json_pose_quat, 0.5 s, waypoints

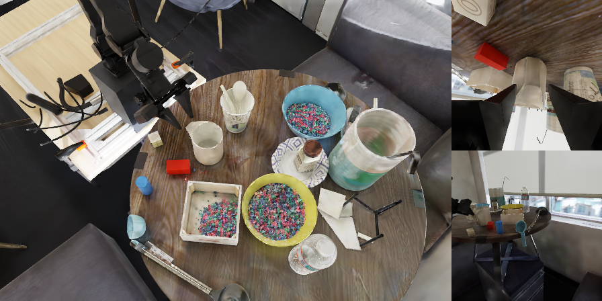R 345 -32 87, 74 -2 -67, -10 99 -14, 44. Camera 703 -281 744, -30 34 -89, 75 66 1
{"arm": {"position": [0.345, -0.032, 0.087], "rotation": [0.405, -0.072, 0.910, -0.042], "gripper": 0.044}}

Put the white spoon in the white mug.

{"arm": {"position": [0.362, 0.012, 0.132], "rotation": [0.326, -0.316, 0.879, -0.149]}}
